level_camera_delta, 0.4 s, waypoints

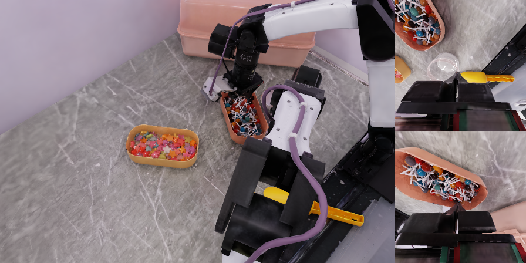R 142 689 615, -6 100 -4, -58 0 81, 2. L 192 661 404, 10 95 30, 95 0 -31, 2. Camera 742, 0 81 58, 100 0 0

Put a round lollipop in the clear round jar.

R499499500501499500498 L499520498499500500498
